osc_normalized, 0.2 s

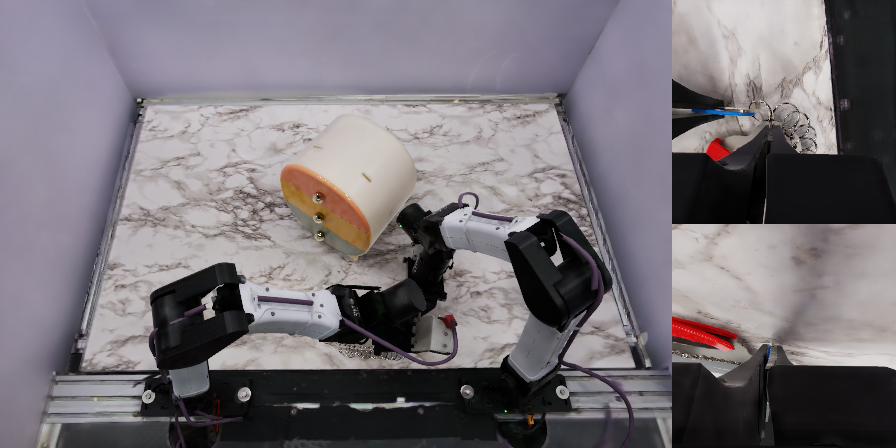R 154 -120 16, -27 20 -94, -17 -97 -16, 4. L 97 -98 34, -1 -64 -77, -98 15 -11, 3. Camera -164 38 965, 49 0 -87, -1 -100 0

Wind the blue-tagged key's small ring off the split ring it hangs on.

[0.002, 0.000, 0.001, 0.000, 0.000, 0.000, 1.00, -0.004, 0.002, -0.001, -0.082, 0.015, -0.010, 1.00]
